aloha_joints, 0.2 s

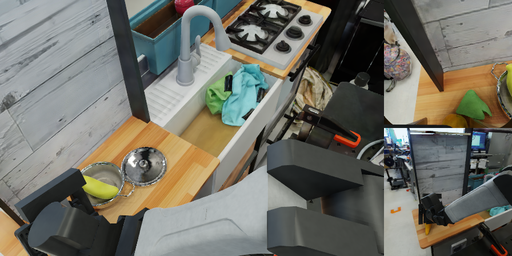R joints 29 174 126 13 19 27, 605 289 25, 84 9 -53, -3 -98 -20, 64. Camera 299 310 603, 37 -50 -78, -80 -60 0
[0.502, 3.034, 2.207, 0.226, 0.333, 0.467, 0.87]

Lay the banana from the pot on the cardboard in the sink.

[0.492, 2.858, 2.094, 0.182, 0.320, 0.456, 0.87]
